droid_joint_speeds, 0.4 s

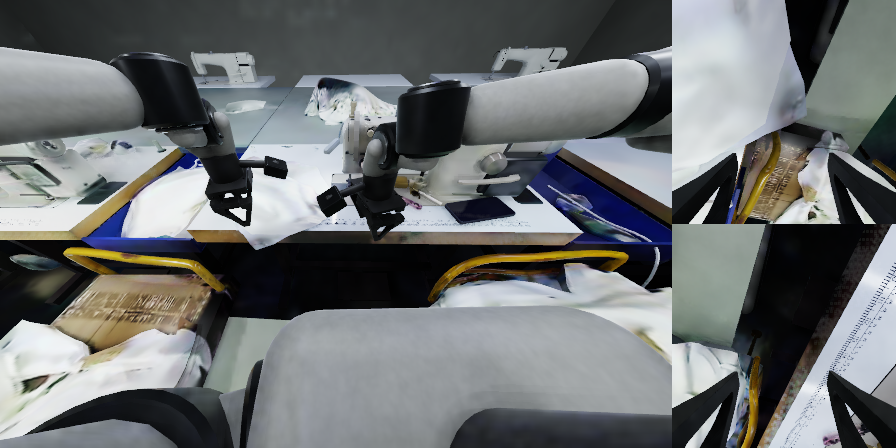R joints -87 44 -74 -138 13 66 -70, 341 -17 375, 1 1 -100, 95 31 1, 69. L joints -95 79 -83 -126 18 51 -72, 371 257 395, -1 -1 -100, -96 -27 1, 69. Torso joints 423. Base. Camera 63 59 675, 69 0 -73, -2 -100 -1

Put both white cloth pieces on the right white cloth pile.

[-0.07, -0.94, 0.09, 0.81, -0.12, -0.07, -0.24, 0.22, -0.16, 0.84, -0.13, 0.13, -0.45, -1.32, -0.42, 0.22, 0.000, 0.000, 0.000, 0.000]
